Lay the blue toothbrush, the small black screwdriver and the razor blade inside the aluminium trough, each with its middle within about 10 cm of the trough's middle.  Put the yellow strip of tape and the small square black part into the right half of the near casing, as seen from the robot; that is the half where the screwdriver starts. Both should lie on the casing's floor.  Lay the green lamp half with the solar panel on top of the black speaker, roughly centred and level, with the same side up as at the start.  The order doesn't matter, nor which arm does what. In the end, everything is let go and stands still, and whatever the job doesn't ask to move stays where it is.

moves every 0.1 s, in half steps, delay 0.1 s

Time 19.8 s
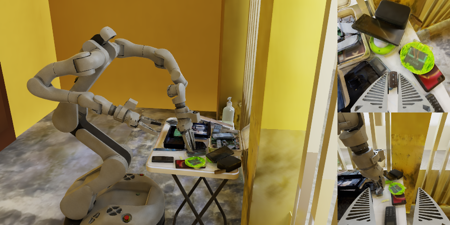C520 R488663634592538493493501400119e330610667 L531702650525596485447501415026e488577731

L506500495
L504504496
L500510498
L500510502
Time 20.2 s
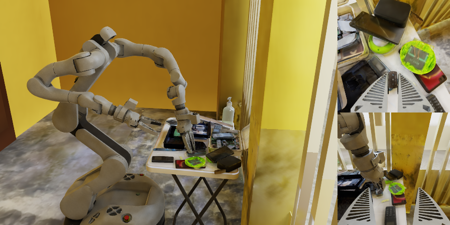C520 R488663634592538493493501400119e330610667 L532703649525596485447500415026e487576729

L500508502
L502506500e493492489
L502506500e493490487
L506498497
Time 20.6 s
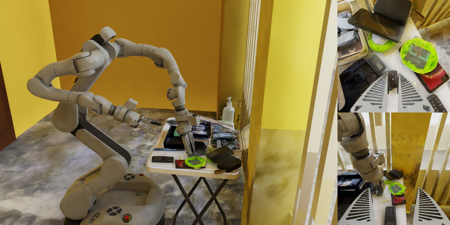C520 R488663634592538493493501400119e330610667 L532704649525596485447501415026e487576728

hold
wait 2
L502500500
L500502500
hold
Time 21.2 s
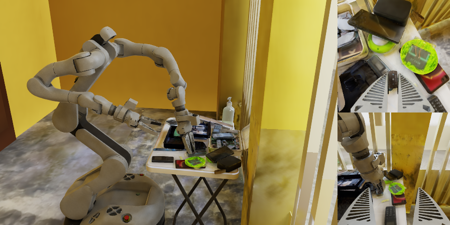C520 R488663634592538493493501400119e330610667 L532704649525596485447501415026e486576728

hold
hold
hold
hold
L500502500
hold
hold
hold
hold
hold
L498504500
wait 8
L500502500500502500495
L500502500500502500495
L498504502500500500495
L496504502500500502495
